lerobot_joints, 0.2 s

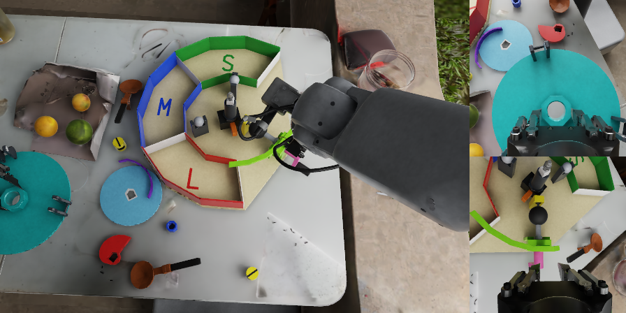R joints -86 -76 50 117 121 -32 -5, 459 -144 159, 32 -1 -95, 80 -54 28, 28. L joints 66 29 -17 -100 -35 -24 71, 319 427 127, -10 -24 -97, -92 39 0, 46. Camera 122 -27 896, 37 1 -93, 4 -100 0
{"right_j1.pos": -85.6, "right_j2.pos": -76.4, "right_j3.pos": 49.5, "right_j4.pos": 116.7, "right_j5.pos": 121.0, "right_j6.pos": -32.4, "right_j7.pos": -5.2, "right_grip.pos": 32, "left_j1.pos": 66.4, "left_j2.pos": 29.2, "left_j3.pos": -17.2, "left_j4.pos": -100.4, "left_j5.pos": -34.9, "left_j6.pos": -24.4, "left_j7.pos": 71.4, "left_grip.pos": 52}

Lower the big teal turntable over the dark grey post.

{"right_j1.pos": -85.6, "right_j2.pos": -76.4, "right_j3.pos": 49.5, "right_j4.pos": 116.7, "right_j5.pos": 121.0, "right_j6.pos": -32.4, "right_j7.pos": -5.2, "right_grip.pos": 30, "left_j1.pos": 66.1, "left_j2.pos": 29.3, "left_j3.pos": -16.9, "left_j4.pos": -100.3, "left_j5.pos": -35.0, "left_j6.pos": -24.5, "left_j7.pos": 71.4, "left_grip.pos": 0}
